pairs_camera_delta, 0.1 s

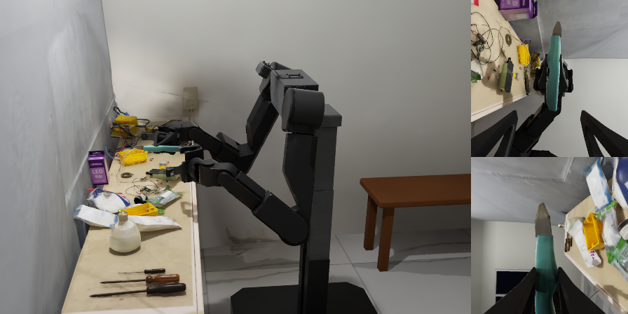R -272 -30 1855, -30 36 -88, -5 92 40, 23. L -179 3 1785, -56 -28 78, -1 -94 -34, 70. Base. Camera 787, 0 -94 -34

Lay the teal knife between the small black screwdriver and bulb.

R: position x=-1 y=+6 z=-18 rotation rx=-3.2 ry=+1.0 rz=-1.1 grip=-23 | L: position x=-3 y=+0 z=+0 rotation rx=-0.1 ry=+0.0 rz=+0.1 grip=+1 | base forward=+0 left=+0 turn_left=+0.0
